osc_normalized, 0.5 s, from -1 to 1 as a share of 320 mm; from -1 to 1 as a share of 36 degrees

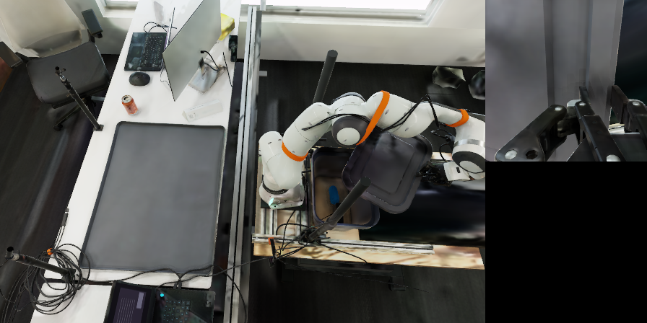R 581 -12 329, -32 24 -92, 83 -40 -39, 28. Camera -101 -597 1481, -4 46 -89, 100 7 0

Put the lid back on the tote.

[-0.198, -0.005, -0.004, -0.074, -0.019, 0.348, 1.00]
